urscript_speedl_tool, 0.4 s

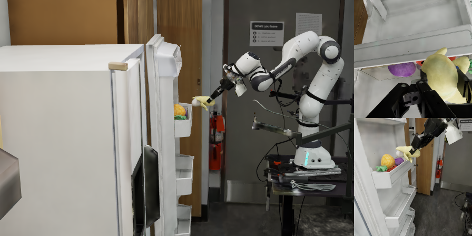R 180 638 2869, -64 74 22, -32 1 -95, 43. Camera 1142, 0 25 97, 100 0 0

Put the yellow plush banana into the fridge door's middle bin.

speedl(in_tool([0.093, -0.028, 0.068, -0.12, 0.13, -0.15]), a=5)
rq_move(246)
